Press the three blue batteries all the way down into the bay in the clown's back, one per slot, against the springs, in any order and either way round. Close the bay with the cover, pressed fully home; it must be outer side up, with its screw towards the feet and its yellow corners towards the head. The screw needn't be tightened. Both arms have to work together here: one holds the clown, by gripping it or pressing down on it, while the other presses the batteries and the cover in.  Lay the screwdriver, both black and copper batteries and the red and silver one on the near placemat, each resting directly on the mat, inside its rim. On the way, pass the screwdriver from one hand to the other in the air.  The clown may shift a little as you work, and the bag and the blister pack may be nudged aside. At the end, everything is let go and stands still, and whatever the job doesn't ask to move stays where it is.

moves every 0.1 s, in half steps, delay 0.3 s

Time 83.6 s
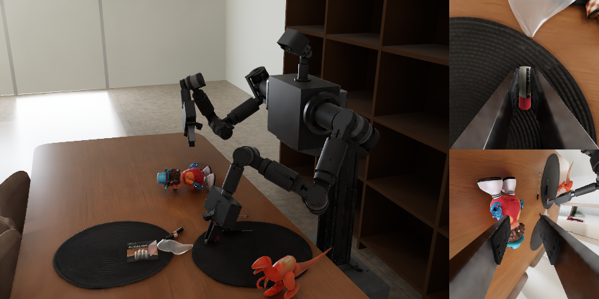C520 R465665723516564425514423437034e488666802 L486706596465592484459500591013e571660585

hold
hold
hold
hold
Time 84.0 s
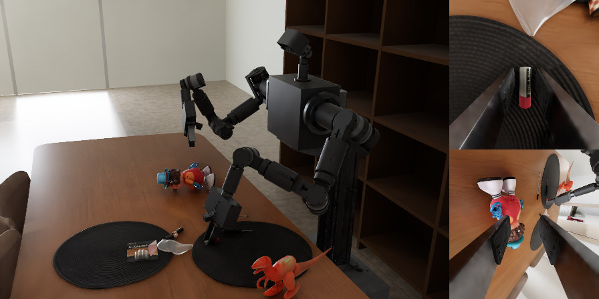C520 R465665723516564425514423437034e488666802 L486707596465592484459500591025e571660585

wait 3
L500484500
L499468502
L482460521500496500500
L465458538500490500500
L443464564500484500500
L427474582501478498500
L434480576500482500500
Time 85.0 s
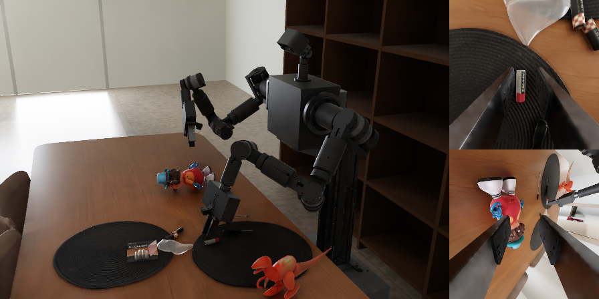C520 R465665723516564425514423437034e488666802 L483700599466592483456501590025e565657588

L445484563500484500500
L462500539502490501500
L476510519
L490520505
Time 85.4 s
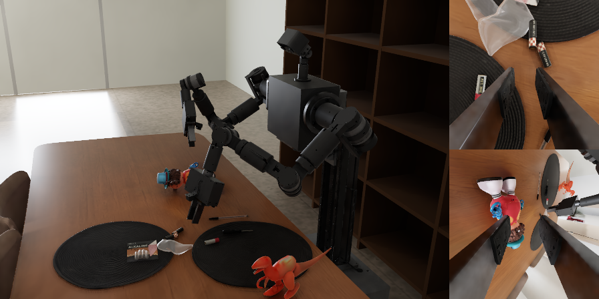C520 R465665723516564425514423437034e488666802 L470696614470593478443501582025e550651602

L494524500
L497514497
L500502500
Le499504508
